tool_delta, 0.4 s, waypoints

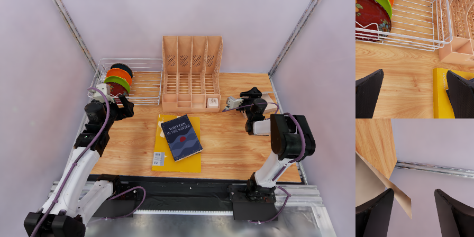R 385 724 580, 2 20 98, -1 -98 20, 59. L -254 618 436, 8 30 95, 97 -23 -1, 84. Camera 855, -1 86 51, 100 1 0

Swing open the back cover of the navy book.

R504527546492502498525 L500500500500500500500
